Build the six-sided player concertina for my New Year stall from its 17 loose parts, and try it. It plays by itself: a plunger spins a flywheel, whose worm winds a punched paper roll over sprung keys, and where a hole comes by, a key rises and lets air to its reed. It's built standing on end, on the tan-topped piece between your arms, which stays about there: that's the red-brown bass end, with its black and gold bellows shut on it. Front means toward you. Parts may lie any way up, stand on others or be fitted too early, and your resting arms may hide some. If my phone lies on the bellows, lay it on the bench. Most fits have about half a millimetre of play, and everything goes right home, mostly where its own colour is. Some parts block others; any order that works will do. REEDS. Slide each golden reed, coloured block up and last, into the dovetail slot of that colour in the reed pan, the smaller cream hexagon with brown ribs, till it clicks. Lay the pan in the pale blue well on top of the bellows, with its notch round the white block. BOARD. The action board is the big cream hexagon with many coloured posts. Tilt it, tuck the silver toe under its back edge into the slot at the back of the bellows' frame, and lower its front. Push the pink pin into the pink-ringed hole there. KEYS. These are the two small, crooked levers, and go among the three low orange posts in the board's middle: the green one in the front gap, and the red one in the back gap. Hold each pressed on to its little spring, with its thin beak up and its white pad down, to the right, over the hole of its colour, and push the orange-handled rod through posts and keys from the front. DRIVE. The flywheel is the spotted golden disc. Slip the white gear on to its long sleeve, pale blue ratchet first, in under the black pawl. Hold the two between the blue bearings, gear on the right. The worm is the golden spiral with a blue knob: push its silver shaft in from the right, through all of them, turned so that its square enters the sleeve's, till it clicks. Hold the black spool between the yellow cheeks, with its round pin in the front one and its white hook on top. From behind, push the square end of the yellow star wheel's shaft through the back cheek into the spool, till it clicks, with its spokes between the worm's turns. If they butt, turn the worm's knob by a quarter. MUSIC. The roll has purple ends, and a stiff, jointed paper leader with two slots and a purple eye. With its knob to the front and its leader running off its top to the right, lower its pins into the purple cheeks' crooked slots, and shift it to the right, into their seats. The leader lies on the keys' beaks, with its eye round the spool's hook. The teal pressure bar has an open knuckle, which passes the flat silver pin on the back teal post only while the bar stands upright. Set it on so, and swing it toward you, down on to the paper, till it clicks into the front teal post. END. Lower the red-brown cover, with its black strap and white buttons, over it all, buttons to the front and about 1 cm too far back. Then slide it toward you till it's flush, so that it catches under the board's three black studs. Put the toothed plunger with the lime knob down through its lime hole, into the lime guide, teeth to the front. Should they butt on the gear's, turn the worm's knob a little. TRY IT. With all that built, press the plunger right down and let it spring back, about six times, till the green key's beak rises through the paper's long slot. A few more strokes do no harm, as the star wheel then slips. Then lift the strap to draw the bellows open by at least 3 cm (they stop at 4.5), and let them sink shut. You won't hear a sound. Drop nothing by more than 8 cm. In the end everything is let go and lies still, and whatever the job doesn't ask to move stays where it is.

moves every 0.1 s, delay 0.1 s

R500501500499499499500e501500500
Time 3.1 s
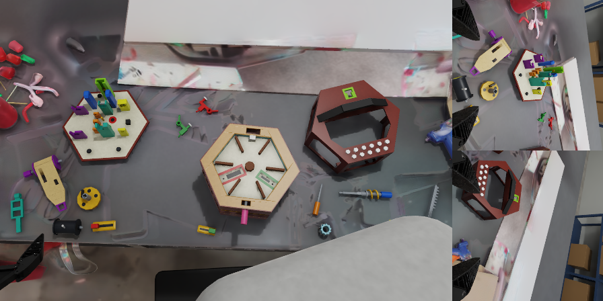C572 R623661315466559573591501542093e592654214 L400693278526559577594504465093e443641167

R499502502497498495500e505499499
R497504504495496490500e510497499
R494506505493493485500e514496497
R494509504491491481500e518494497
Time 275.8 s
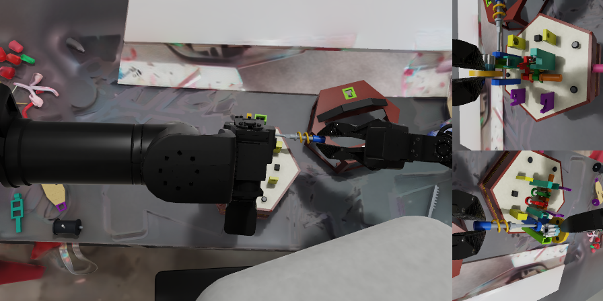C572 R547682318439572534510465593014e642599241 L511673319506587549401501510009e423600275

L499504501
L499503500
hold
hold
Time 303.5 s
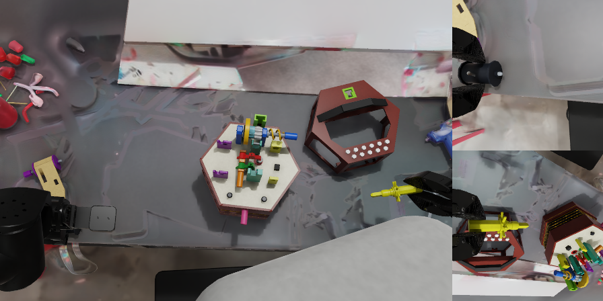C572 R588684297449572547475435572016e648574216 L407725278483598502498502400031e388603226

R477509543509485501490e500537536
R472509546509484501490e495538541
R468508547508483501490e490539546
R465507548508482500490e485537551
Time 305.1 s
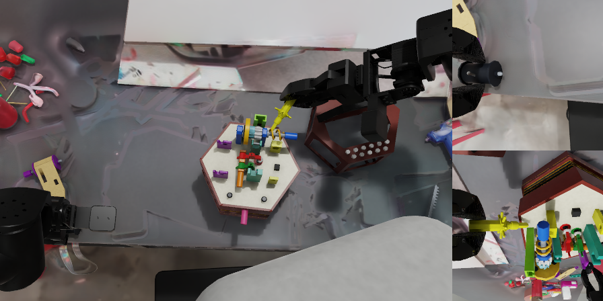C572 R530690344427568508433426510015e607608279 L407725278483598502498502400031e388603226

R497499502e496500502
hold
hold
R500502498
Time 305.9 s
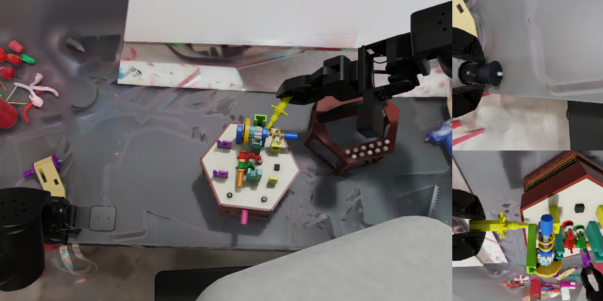C572 R529689345427568507432427509015e605608280 L407725278483598502498502400031e388603226

hold
R502500499500500499490e502499499
R509498497500500497490e509496497
R519496495500500495490e518491493
R528494490500501493490e526487489
R533493483499501491490e533483483
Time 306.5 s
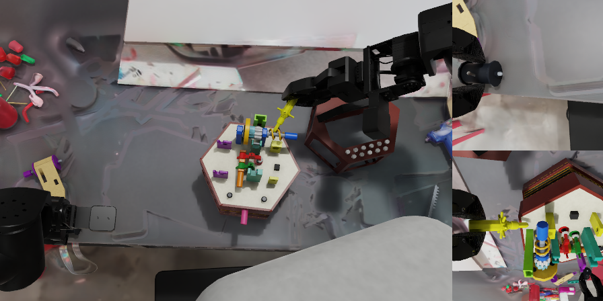C572 R534688343431572507429431509015e609606278 L407725278483598502498502400031e388603226

R537493473497501490490e536481479
R538492465496501490490e537480474
R538492456494502490490e537479470
R535492449492502491490e535479467
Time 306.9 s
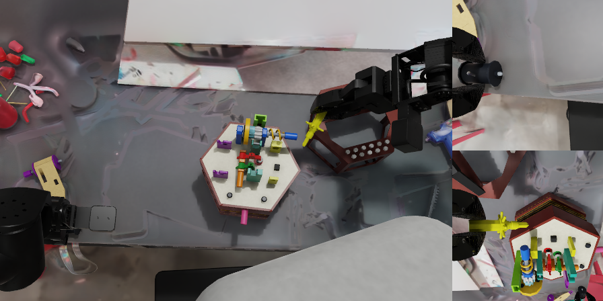C572 R549686332442581505420442514015e624599270 L407725278483598502498502400031e388603226

R530492444491502492490e531481465
R525492442490503493490e527483464
R519491444490502494490e522486466
R514491451492502496490e517489471
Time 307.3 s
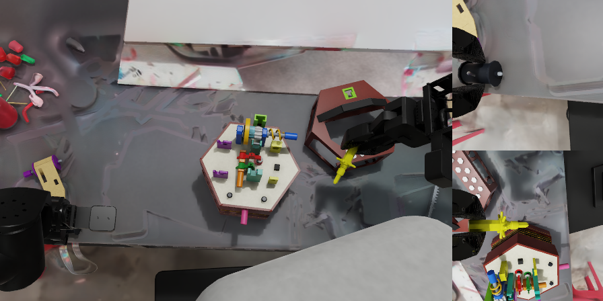C572 R562683310453588496414455523015e636592257 L407725278483598502498502400031e388603226

R508493462494502498490e512492477
R505496476496501499490e507495486
R501498490e502498495
R501499499
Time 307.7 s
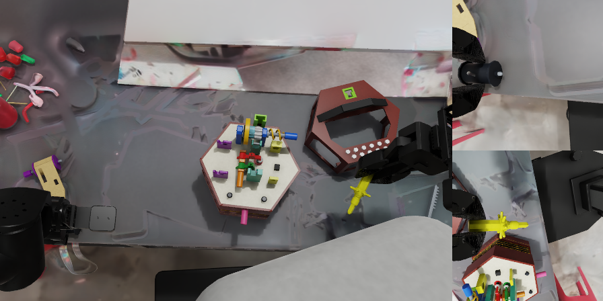C572 R565681297456589490413460528015e641589249 L407725278483598502498502400031e388603226

hold
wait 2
R501511502e498503505
R502538507500501499490e492513514
R502570506e484527523
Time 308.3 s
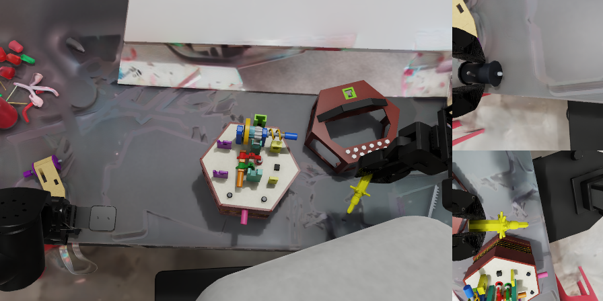C572 R566684299455589491413459528015e640590251 L407725278483598502498502400031e388603226

R500588498e479537525
R499584490e479538519
R499558487498499500490e484528511
R500526491e493513504
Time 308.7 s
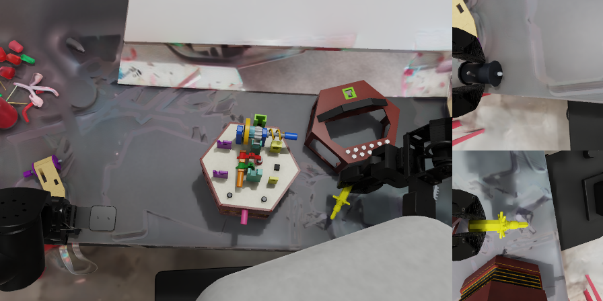C572 R565714298456589491413460528015e633601258 L407725278483598502498502400031e388603226

R500506499
hold
hold
hold
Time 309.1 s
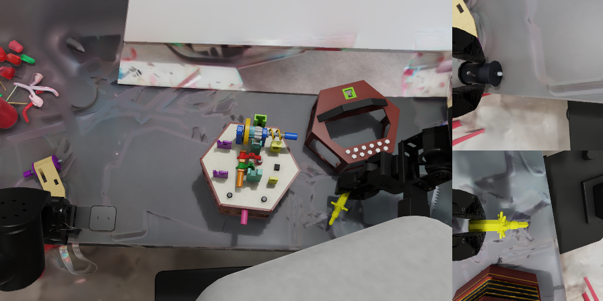C572 R566718297456589490413460528015e631604259 L407725278483598502498502400031e388603226

R499503501
R499505500
R500506499
R500506499
R501505500
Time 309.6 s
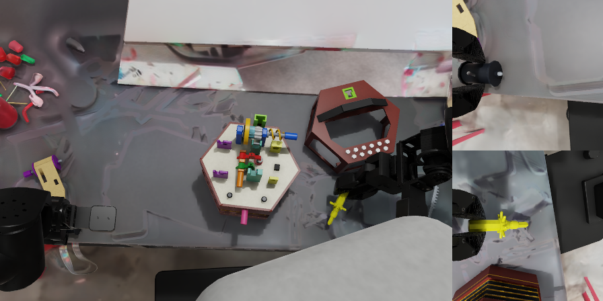C572 R565719297456589490413460528015e631605259 L407725278483598502498502400031e388603226

R500505499
R501505499
R500506498
R501506498
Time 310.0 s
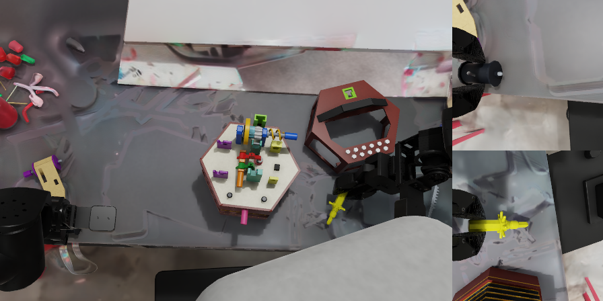C572 R565721298456589490413460528015e630606260 L407725278483598502498502400031e388603226

R500506498500501500490
R501506499
R500505498
R500505498
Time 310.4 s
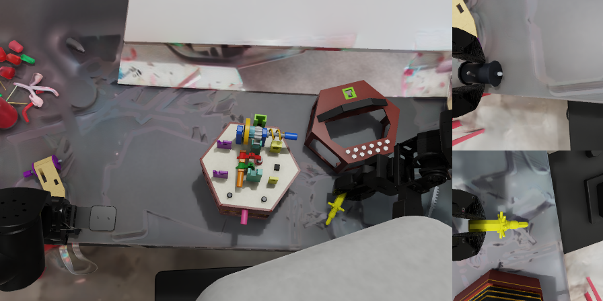C572 R565723298456589491413460529015e630607260 L407725278483598502498502400031e388603226

R500504499
R501505499
R501505499
R501504498
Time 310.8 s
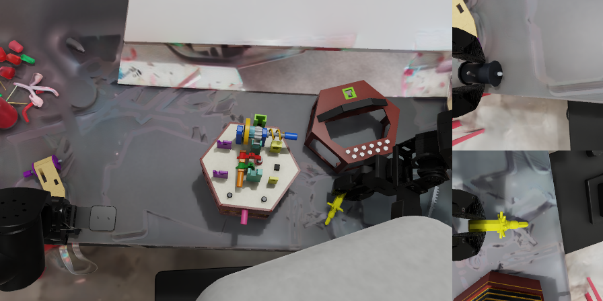C572 R565724298456589491413460529015e629607260 L407725278483598502498502400031e388603226

R500503498500500500516
R500502498500500500516
R500501498499500500514
R500501499499500500506
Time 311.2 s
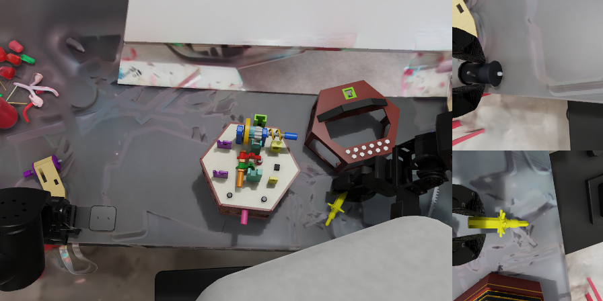C572 R565725298456589491413460529027e629608260 L407725278483598502498502400031e388603226

hold
hold
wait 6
R501498500506502498500
R503496500512505495500
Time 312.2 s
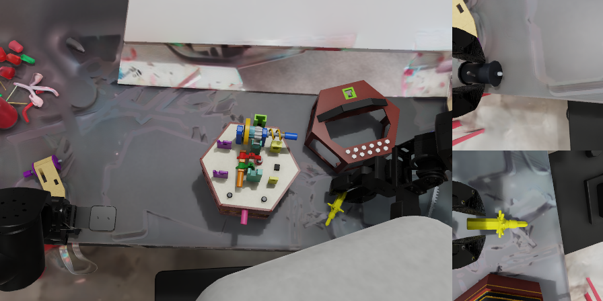C572 R565725298456590493413460529030e629607259 L407725278483598502498502400031e388603226

R502494495514506494500
R499494494513506495500
R498494494513506496500
R500495495513506495500
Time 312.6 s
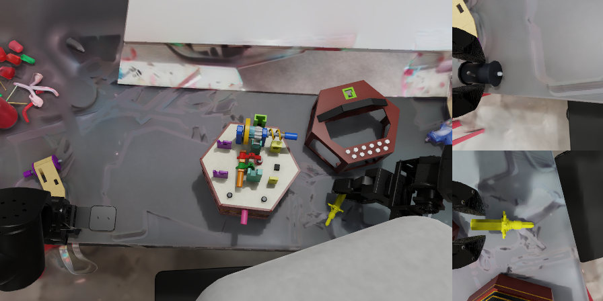C572 R567724299464592515413461529030e637604250 L407725278483598502498502400031e388603226

R500496493513506495500
R500496493513506495500
R501497492512507495505
R500497492512507495505
